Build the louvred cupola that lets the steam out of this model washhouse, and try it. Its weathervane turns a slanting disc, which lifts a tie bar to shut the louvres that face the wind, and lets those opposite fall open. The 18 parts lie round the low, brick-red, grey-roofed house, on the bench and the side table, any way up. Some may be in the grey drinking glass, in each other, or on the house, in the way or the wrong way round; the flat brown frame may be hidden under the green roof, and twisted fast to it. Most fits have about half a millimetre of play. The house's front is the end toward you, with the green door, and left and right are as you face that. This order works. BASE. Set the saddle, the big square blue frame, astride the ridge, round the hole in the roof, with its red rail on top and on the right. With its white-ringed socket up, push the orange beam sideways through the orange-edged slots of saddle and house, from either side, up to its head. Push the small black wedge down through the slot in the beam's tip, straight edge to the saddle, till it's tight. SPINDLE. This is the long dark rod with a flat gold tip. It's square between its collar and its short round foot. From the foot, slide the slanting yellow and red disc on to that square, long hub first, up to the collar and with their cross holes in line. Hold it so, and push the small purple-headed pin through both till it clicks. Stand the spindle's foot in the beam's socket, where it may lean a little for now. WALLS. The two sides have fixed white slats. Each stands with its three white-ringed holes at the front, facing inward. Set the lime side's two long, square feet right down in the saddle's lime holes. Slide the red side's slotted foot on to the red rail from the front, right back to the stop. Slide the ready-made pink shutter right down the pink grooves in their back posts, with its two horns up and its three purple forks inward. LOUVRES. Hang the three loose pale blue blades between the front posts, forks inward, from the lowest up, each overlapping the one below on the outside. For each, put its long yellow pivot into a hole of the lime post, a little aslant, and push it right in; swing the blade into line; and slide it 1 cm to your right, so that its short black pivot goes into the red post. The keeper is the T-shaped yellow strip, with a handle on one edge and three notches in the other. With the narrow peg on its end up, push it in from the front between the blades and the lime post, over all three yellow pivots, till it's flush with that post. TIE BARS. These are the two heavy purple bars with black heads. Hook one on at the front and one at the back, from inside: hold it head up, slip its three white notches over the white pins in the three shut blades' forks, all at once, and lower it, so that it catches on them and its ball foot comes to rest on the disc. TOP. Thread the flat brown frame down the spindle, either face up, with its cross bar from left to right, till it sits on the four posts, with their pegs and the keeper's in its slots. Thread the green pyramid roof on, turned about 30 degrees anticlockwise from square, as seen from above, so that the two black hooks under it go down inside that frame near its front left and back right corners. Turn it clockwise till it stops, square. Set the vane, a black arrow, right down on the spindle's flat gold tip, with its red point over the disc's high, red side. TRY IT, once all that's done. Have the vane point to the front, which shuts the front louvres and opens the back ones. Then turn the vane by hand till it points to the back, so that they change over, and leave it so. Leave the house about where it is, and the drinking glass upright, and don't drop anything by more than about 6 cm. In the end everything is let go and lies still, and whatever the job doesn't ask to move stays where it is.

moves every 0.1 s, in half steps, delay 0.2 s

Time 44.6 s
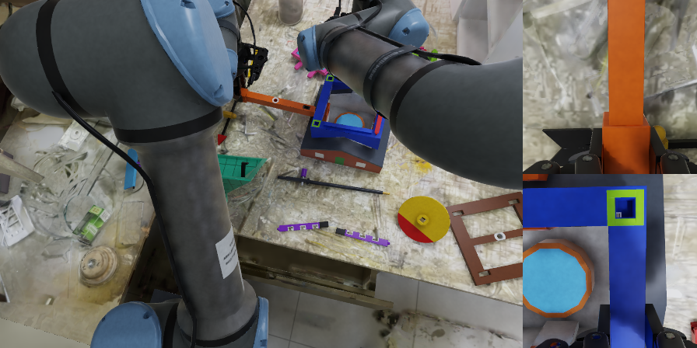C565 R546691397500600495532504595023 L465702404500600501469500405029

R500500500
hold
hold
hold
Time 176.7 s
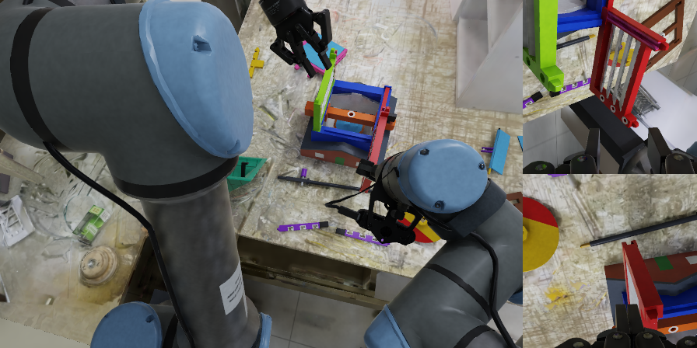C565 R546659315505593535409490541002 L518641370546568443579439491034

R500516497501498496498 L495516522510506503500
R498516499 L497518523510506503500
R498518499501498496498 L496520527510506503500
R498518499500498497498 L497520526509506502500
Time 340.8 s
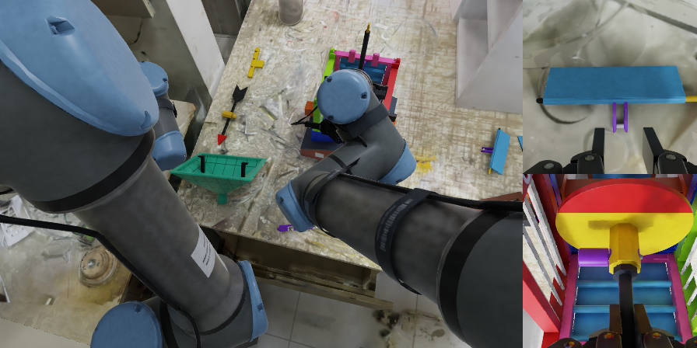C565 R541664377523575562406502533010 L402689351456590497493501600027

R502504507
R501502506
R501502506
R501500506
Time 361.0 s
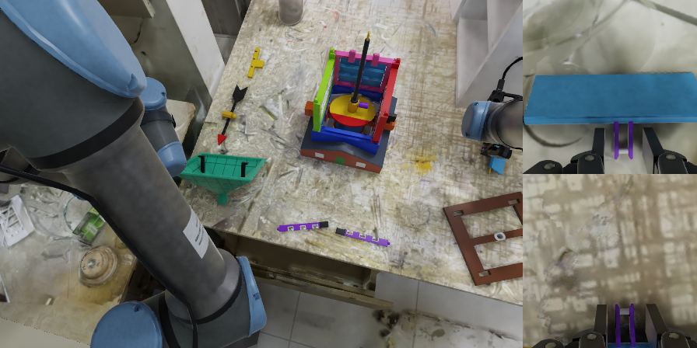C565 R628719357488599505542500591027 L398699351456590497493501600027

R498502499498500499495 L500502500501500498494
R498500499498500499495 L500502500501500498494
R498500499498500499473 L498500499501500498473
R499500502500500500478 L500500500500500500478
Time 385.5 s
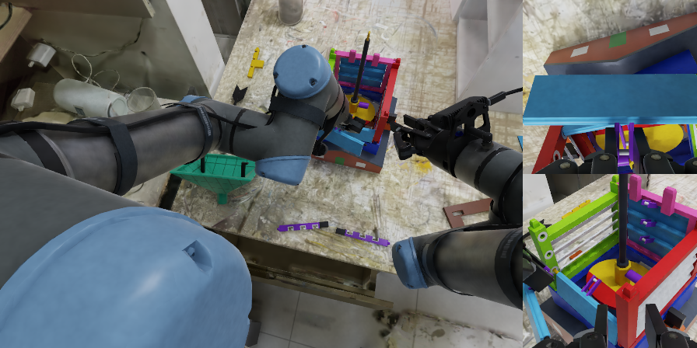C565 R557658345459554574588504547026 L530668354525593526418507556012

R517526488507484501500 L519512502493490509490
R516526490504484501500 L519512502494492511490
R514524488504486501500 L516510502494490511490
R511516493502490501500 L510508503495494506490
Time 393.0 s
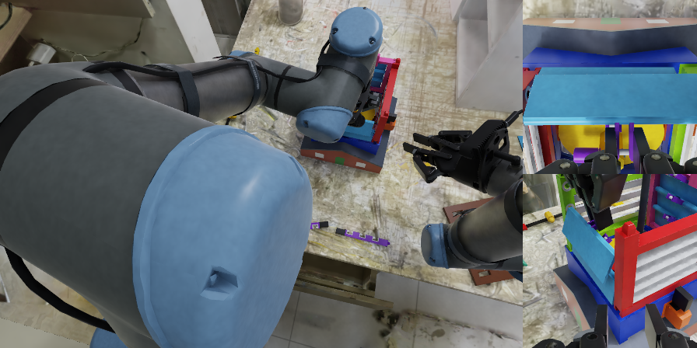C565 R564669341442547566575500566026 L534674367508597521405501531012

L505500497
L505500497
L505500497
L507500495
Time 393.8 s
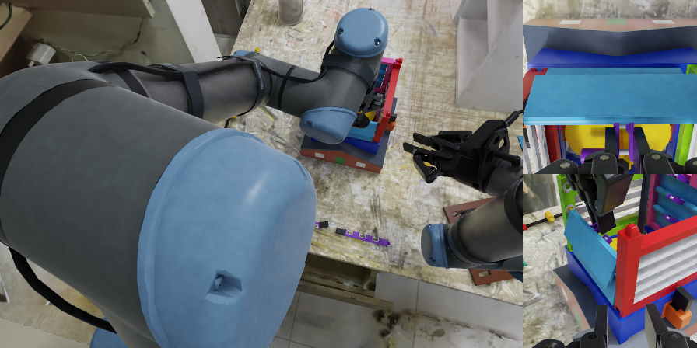C565 R564669341442547566575500566026 L536674366507597521405501531012

L498500499
hold
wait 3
L500500500500500500514
L500500500500500500514
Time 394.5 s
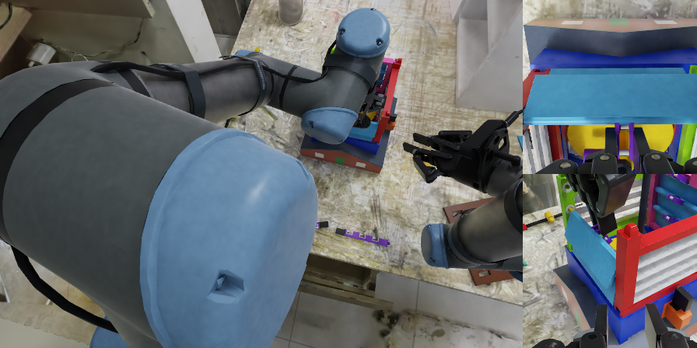C565 R564669341442547566575500566026 L536674366507598521405501531012

L500500500500500500514
L500500500500500500507
hold
hold
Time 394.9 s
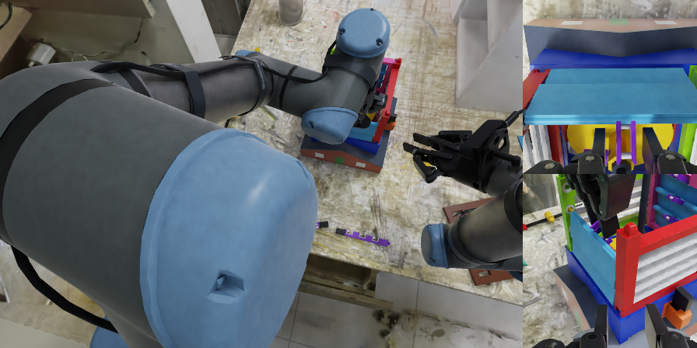C565 R564669341442547566575500566026 L536674366507598521405501531026

R512504502493504502500 L498492499
R522508502488510506500 L500486497
R527506504487512507500 L498484496
R527506504488512506500 L500484497
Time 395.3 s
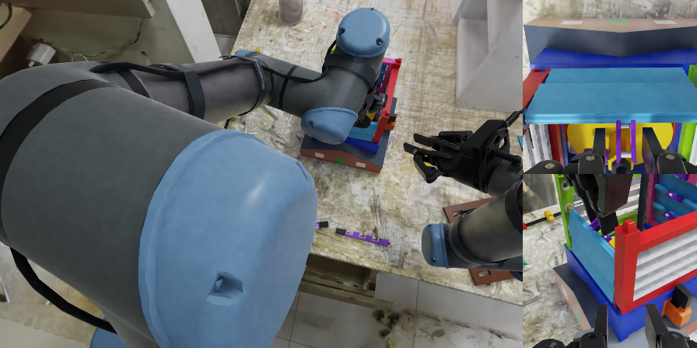C565 R566670341443549566577503564026 L536673366507597521405501531026

R529506505488512506500 L500484497
R530508504485514506500 L501482498
R530508504485514506500 L501482498
R522504502491510505500 L501488498
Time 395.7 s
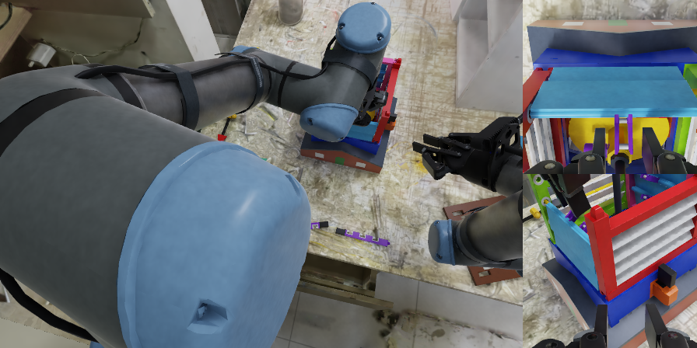C565 R571672341446552566581512557026 L536670365507598521405501531026

R522504505492508504500 L500488497
R525506504489510504500 L500486497
R532510505485512506500 L501482496500502497500
R532508502485514509500 L501482496
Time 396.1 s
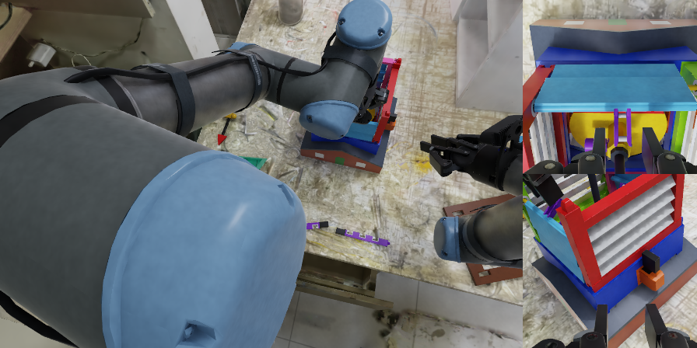C565 R576673342449556566585518550026 L536668365507598521405501531026

R520504503491510505500 L501488498
R520504503491510505500 L498490496
R525506504489510504500 L500490497497502498500
R532508505485512506500 L499484494497502495500
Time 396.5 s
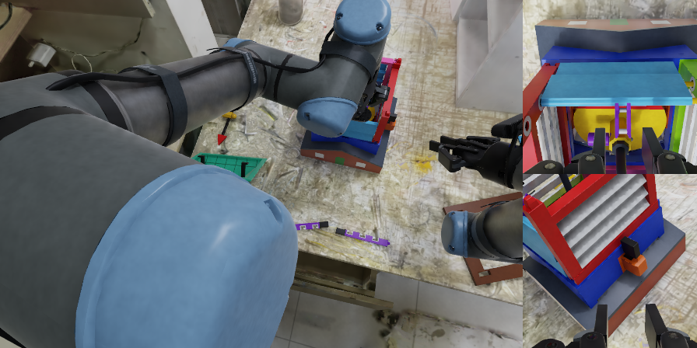C565 R580675342452559565587525542026 L536665364509597521405502531026

R530506504485512506500 L501484496497502495500
R520504503491510505500 L500488497
R522504502491510505500 L498492496497504495500
R525506504489510504500 L498492496495506491500
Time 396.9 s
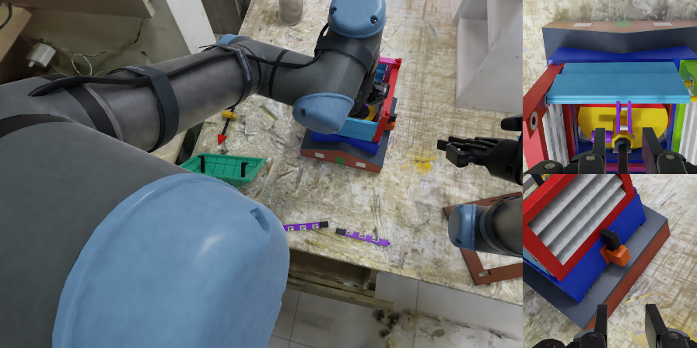C565 R585676343454563563589532533026 L536663363511598519405505532026

R533510503485514506500 L498490493494506488500
R530508504485514506500 L501492493493506489500
R520504503491510505500 L499494494496504492500
R520504503491508505500 L499494494496506492506
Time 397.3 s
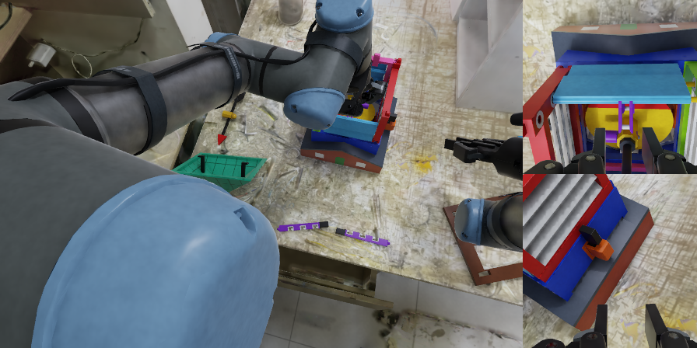C565 R590678343457566561590538523026 L535661362518597516407512535026

R525506504488510506500 L499492494496506489506
R532510502484514508500 L499492494493508487506
R532506505485514506500 L498492493493506487500
R522504502492508504500 L499494494495504491500
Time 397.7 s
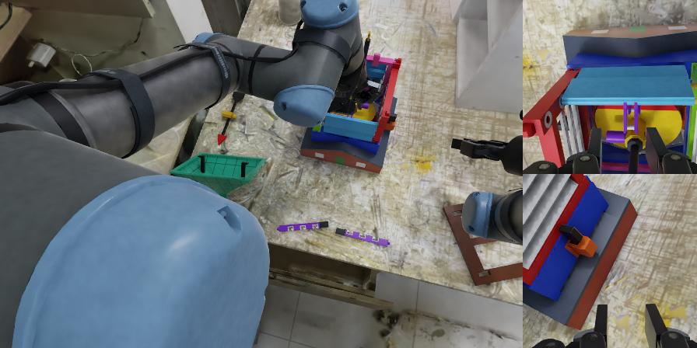C565 R595680344458569558589542514026 L535660361525596512410519538032

R522504505492508504500 L499494494495504491500
R523506503488510506500 L499494494493506489500
R530510504484514508500 L498492493493508487500
R530508504485514506500 L499492492493508487500
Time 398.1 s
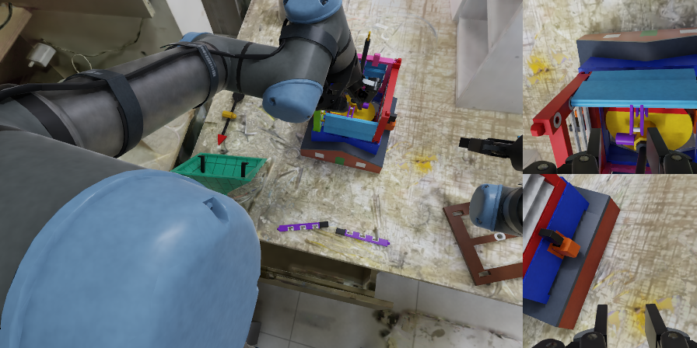C565 R599681344459572556589546505026 L535658361532595507412526540032

R523504503492510504500 L499496494495506491500
R520504503491508505500 L499494494495506491506
R523506503488510506500 L498494493495506491506
R530508504485514506500 L498492493493508487506
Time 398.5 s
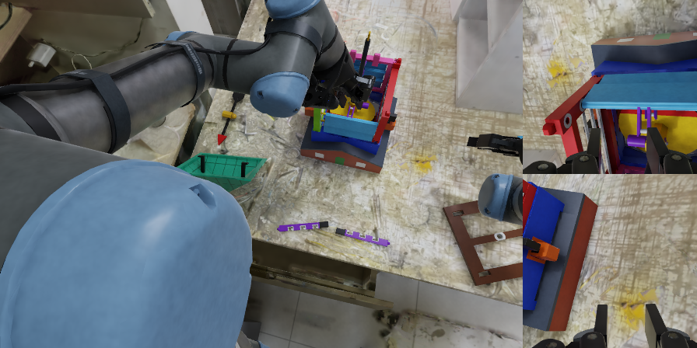C565 R604683344461575553587549495026 L535657359538592502416534543032

R533508503485514506500 L498492493493508487500
R523504503491508505500 L499494494495504491500
R520504503491508505500 L499494494495504491500
R522508502488510506500 L499494494493506489500
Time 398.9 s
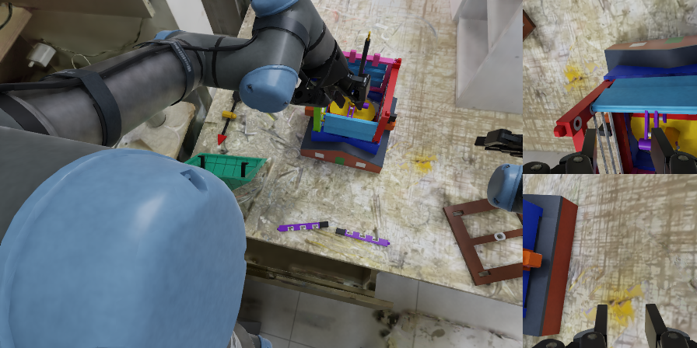C565 R609684345462578549584552484026 L534656358545589497421542545038

R530510504485514506500 L498492493493508487500
R533510503485514506500 L499490494493508487500
R522506502489510504500 L499494494495504491500
R522506502489508504500 L499494494495504491506
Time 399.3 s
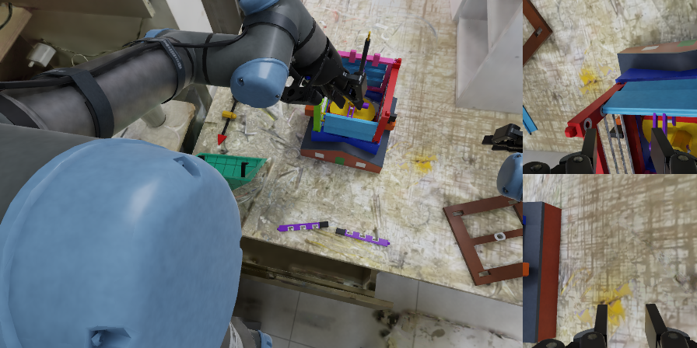C565 R614686345462581545581553474026 L534655357551585491426549546038

R523508503488510506500 L499494494495506491506
R532510505487514507500 L498492493493508487506
R532512502485514506500 L499492494493508487500
R522508502489508504500 L500496497495504491500
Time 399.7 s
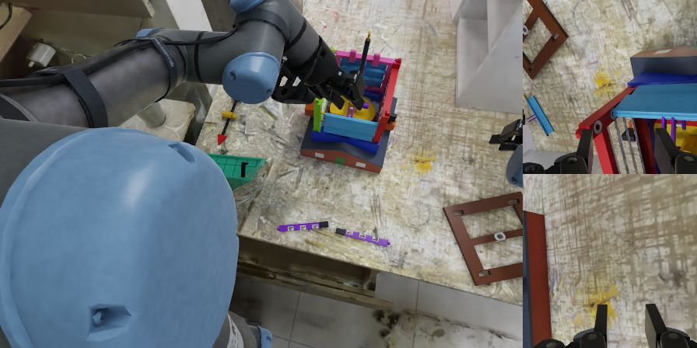C565 R618687346462583542577553464026 L534653356556582486431555547044

R522506502489508504500 L500496497495506491500
R523508503488510506500 L498494496494506488500
R530510504487514507500 L497492495493508487500
R530510504485514506500 L498492493493506487500
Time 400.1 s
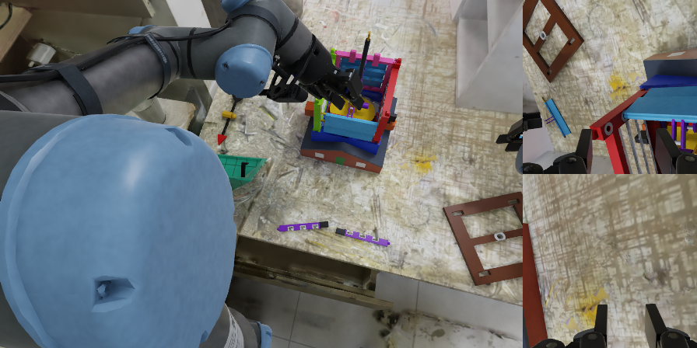C565 R623689346462585538573552455026 L533652355561577481437562547044

R520506501491510505500 L500496497495504491500
R522506502489510504500 L500496497495504491506
R524508502488510506500 L498496496493506489506
R530510504484512508500 L498492493493508487506
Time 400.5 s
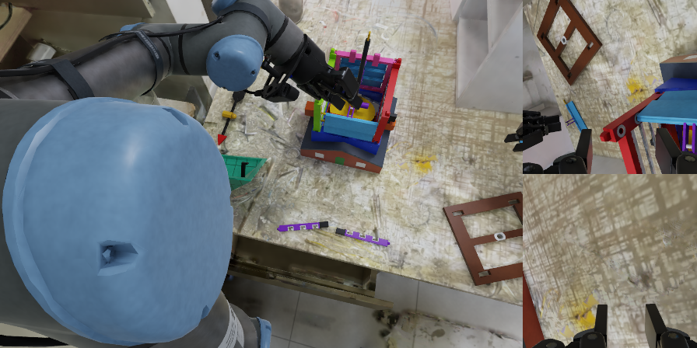C565 R627690346462586534567551447026 L533651354566572477443567547044

R529510502484512508500 L499492494493508487500
R522508502491510505500 L500494497495506491500
R522508502489510504500 L500496497495504491500
R524508502489510504500 L498496496494506488500
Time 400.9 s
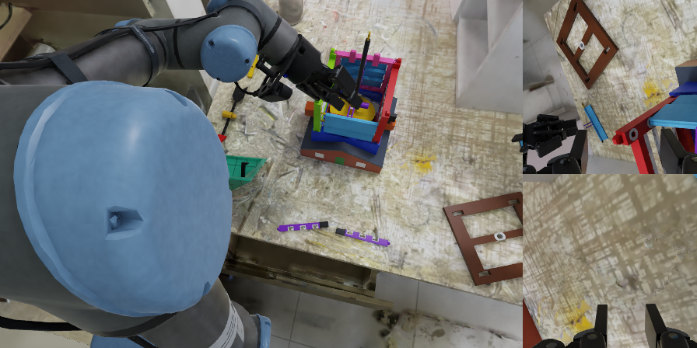C565 R632692347460587529561548437026 L533649353570565470451574546050

R530510504485514506500 L498492493493506487500
R532510502485514506500 L497492495493508487500
R522508502489510504500 L500494497495504491500
R522506502491508505500 L498496499495506491505
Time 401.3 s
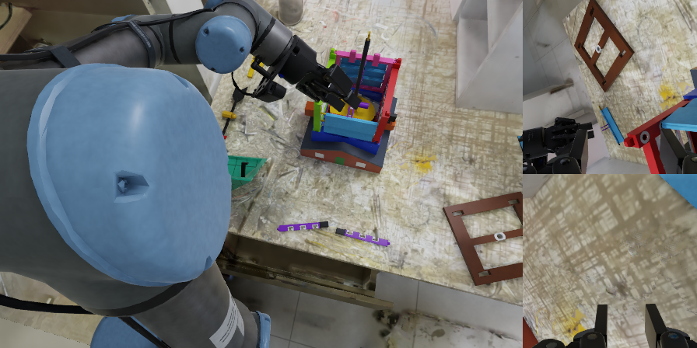C565 R637693347459588525554545429026 L532648351573559465458579545050

R523508503488510506500 L498494496493506489505
R530510504484514508500 L497492495493508487505
R529510502484514508500 L499492494493506487500
R520508501491508505500 L500496497495504491500
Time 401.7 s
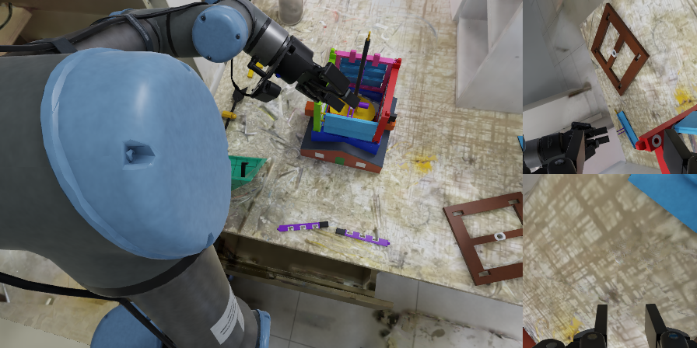C565 R641695348458588520547541422026 L532646350575552460465583543055

R520506503491508505500 L500496497495504491500
R523508503489510504500 L498494496494506488500
R530510504485514506500 L497492495493508487500
R530512501485514506500 L497492495493506487500
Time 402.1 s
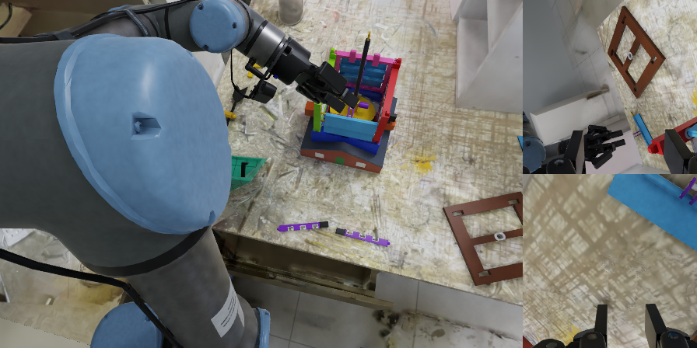C565 R646696348456588517541536416026 L531645349577546456473587542055

R522508502489510504500 L498496499495504491500
R522506502489510504500 L500496497495504491500
R523508503488510506500 L500494497495506491500
R530510504485512509500 L497492495493508487500
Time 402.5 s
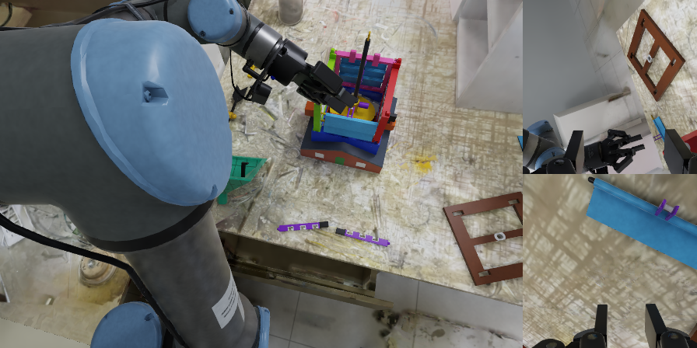C565 R650698348454588513534531411026 L531644349579539452480590539055

R532510502484512508500 L497492495493508487500
R520506501489510504500 L498496496495504491500
R522508502489510504500 L500496497495504491500
R522508502488510506500 L498496496494504488500
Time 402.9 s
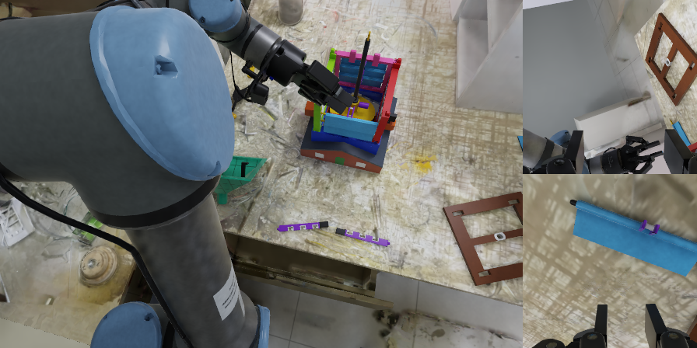C565 R656699349451587509525523406026 L530642347579530446489593536055

R530510504487512507500 L498494496493506487500
R526508503488512506500 L498494496494506488500
R522508502491510505500 L498494499495506491500
R519506502491508505500 L498496496496506492500
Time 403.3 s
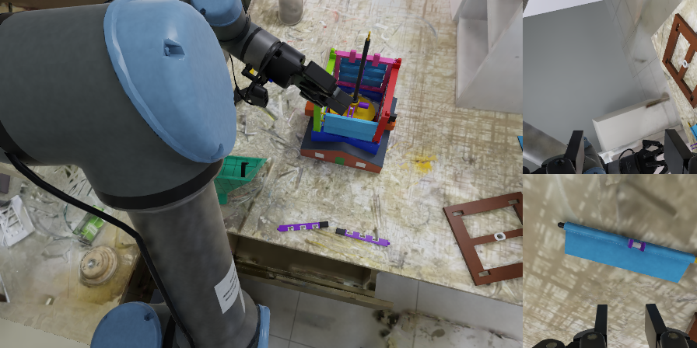C565 R660701349449586506518517403026 L530641346579523443497594533055

R517506501491508505500 L498498496495504493500
R517506501490508503500 L500498497495504493500
R514506501492508504500 L500498497495504493500
R514506501493506502500 L498498499497504495500
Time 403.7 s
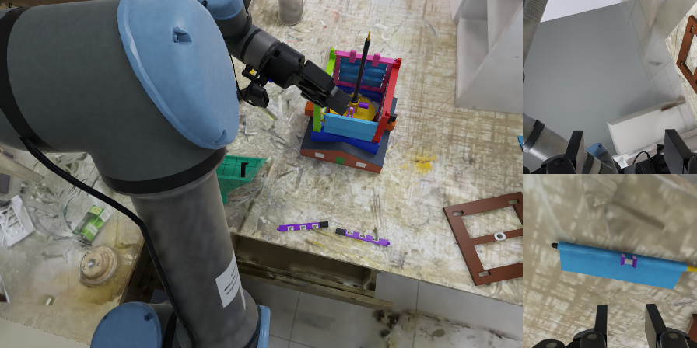C565 R663702349446584503512512401026 L530640346578517440502595530055

R513504503493506502500 L500498497497502495500
R512504502493504502500 L501498498498502496500
R512504502495504503500 L501498498498502496500
R510504500495504503500 L500500500498502496500
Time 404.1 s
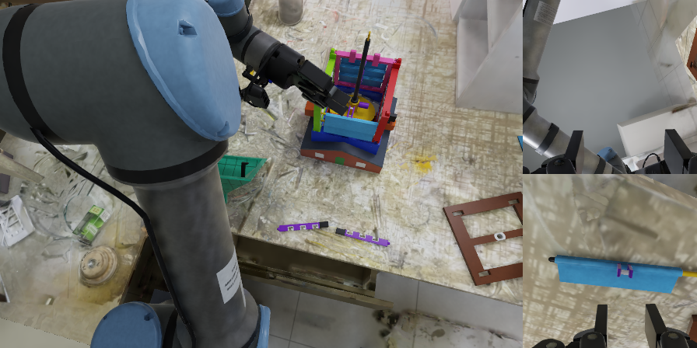C565 R666703350445584501509507401026 L529639345578514439506596529055

R506502502
R504502501 L500500497497502498500
R506502499497502500500
R507502501496504502500 L500498497498502496500
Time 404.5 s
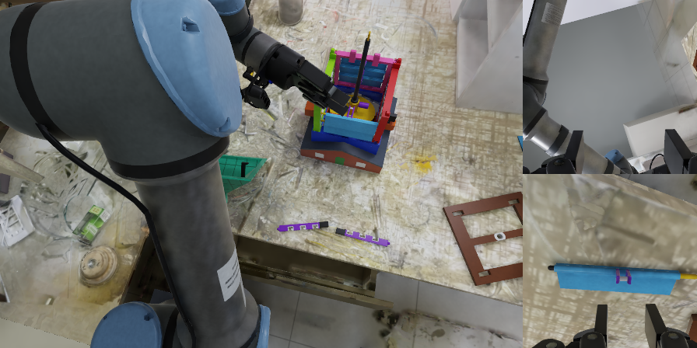C565 R667703350444583501507505400026 L529639345577512438508596528055

R507502501
R506502502499504502500 L500500500498502496500
R504502501497502500500 L500500500
R504502501 L501500498498502496500
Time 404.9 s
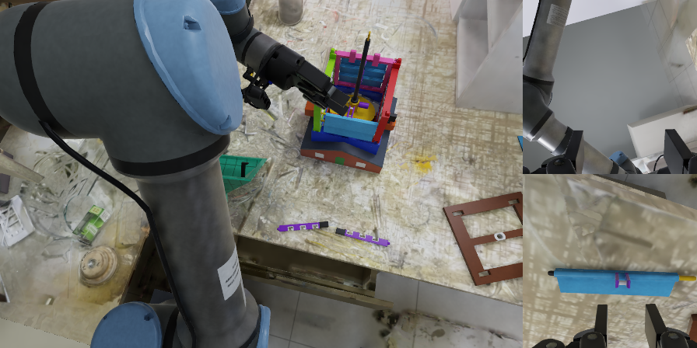C565 R668704350444583500505503400026 L529639345577510437510596527055

R504502501496502502500
R504502501 L500498497498502496500
R506502502
R504502501497502500500
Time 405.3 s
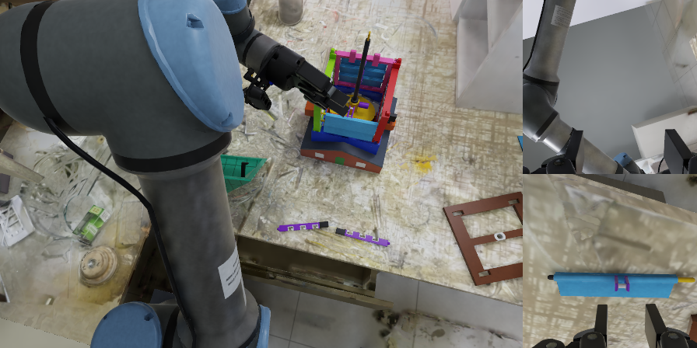C565 R669704350443582499503501400026 L529638345577508436511596526055

R504502501 L500498500498502499500
R506502499496504502500 L498498499498502496500
R506502499
hold
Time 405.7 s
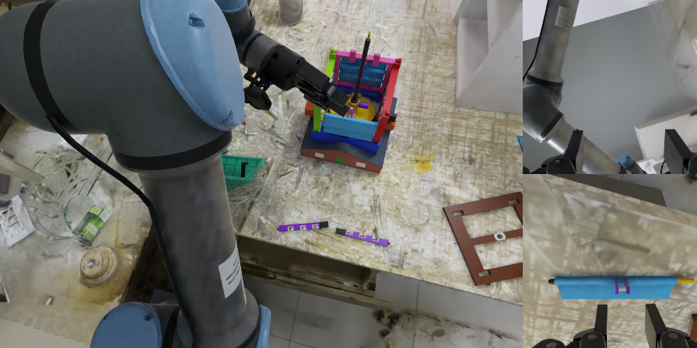C565 R670704350443582499502500400026 L529638345576507435513596525055

hold
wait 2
R496506502
R492514501
R486518502
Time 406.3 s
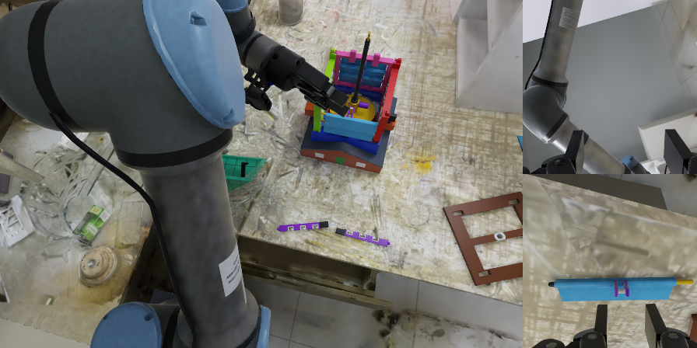C565 R671704350442582499501499400026 L529638344576506435514596525055

R484520500
R484518500
R484518500
R484518500
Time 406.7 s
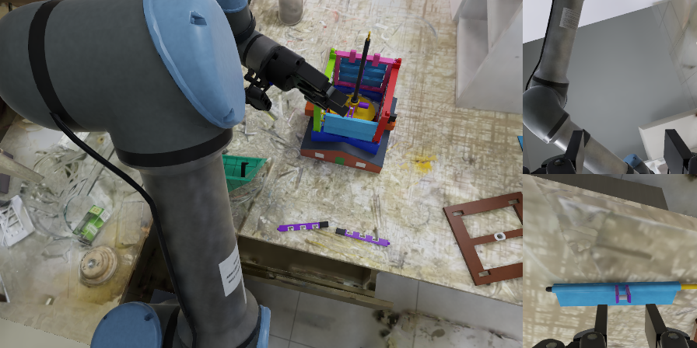C565 R669708350442582499501500400026 L529638344576506435514596525055

R489514501
R490514500
R489512501
R489512501
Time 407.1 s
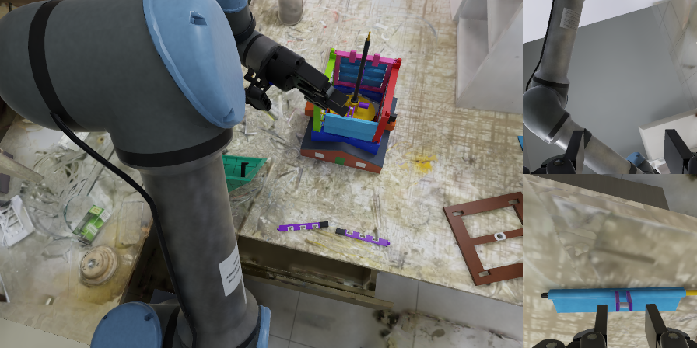C565 R667710350442582499501500400026 L529638344576506435514596525055

R489510501
R490510500
R490510500
R493508499
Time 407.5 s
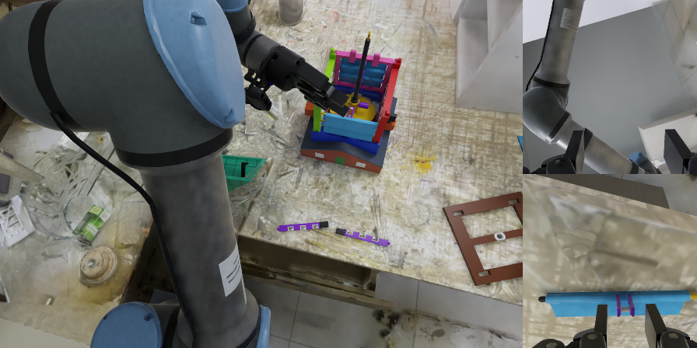C565 R665712350442582499501499400026 L529638344576506435514596525055

R493508499
R494508501
R493508502
R494506501
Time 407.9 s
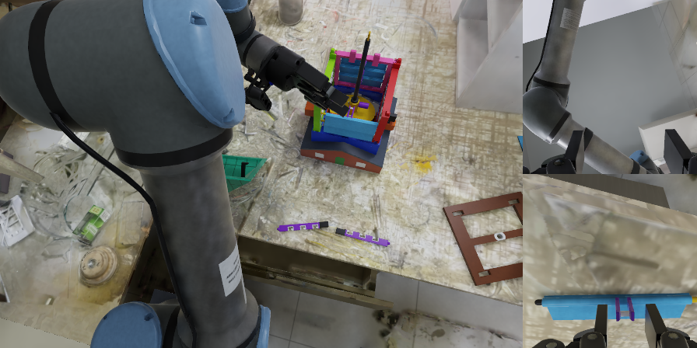C565 R664713350442582499501500400026 L529638344576506435514596525055

R494506501
R494506501
R494506501
R493506499
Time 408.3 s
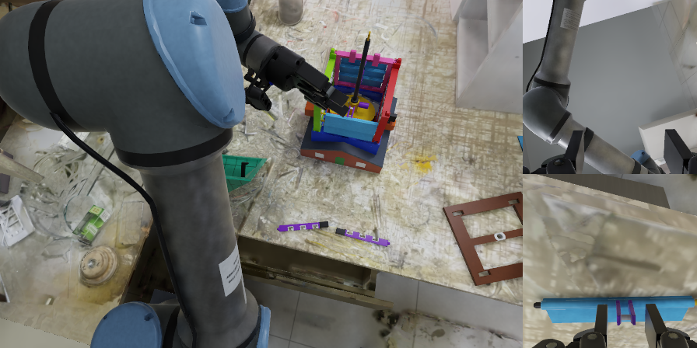C565 R664714350442582499501500400026 L529638344576506435514596525055

R493506499
R493506499
R494506501
R494506501
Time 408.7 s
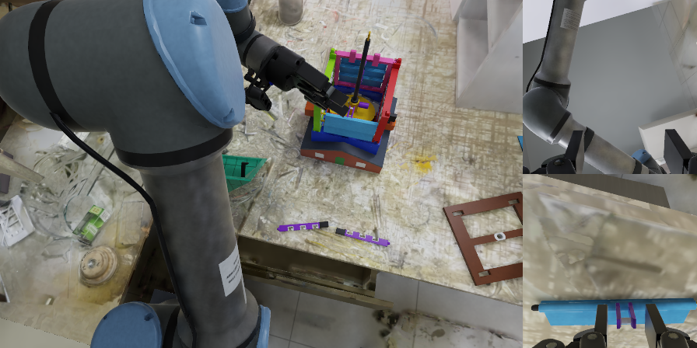C565 R663715350442582499501500400026 L529638344576506435514596525055

R494504501
R494502501
hold
hold
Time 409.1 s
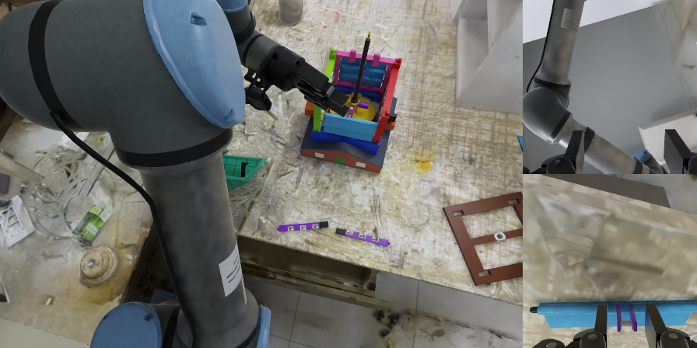C565 R663716350442582499501499400026 L529638344576506435514596525055

R499500502500498500474
R499500502500498500474
R500500500500500500475
R500500500500500500487
